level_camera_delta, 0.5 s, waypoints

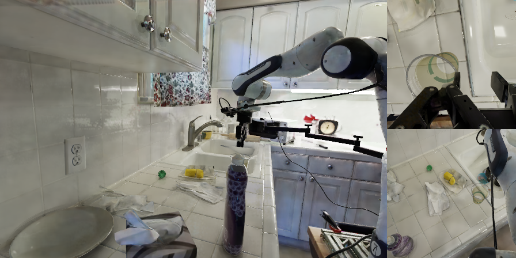R 240 226 966, -12 98 -18, 48 22 85, 40. Camera 575, 1 16 99, 100 -3 0

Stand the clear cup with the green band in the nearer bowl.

R506506486500503497501
